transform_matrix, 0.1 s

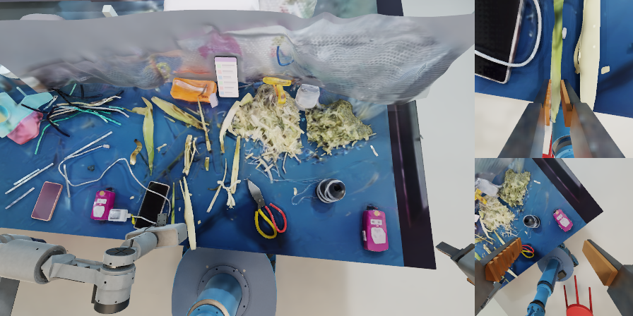R 299 -495 340, 32 1 -95, -66 -72 -23, 68. L 301 124 50, 15 3 -99, 19 -98 0, 9. Camera 339 -148 800, 27 10 -96, 8 -99 -9
right matrix: 0.684 -0.658 0.317 0.299 -0.696 -0.718 0.010 -0.495 0.221 -0.227 -0.948 0.340; gripper: 0.068
left matrix: 0.970 0.191 0.151 0.301 0.188 -0.982 0.031 0.124 0.154 -0.002 -0.988 0.050; gripper: 0.009

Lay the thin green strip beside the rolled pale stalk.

right matrix: 0.683 -0.657 0.318 0.299 -0.696 -0.718 0.010 -0.495 0.222 -0.228 -0.948 0.340
left matrix: 0.966 0.210 0.151 0.301 0.207 -0.978 0.034 0.125 0.155 -0.002 -0.988 0.030; gripper: 0.000
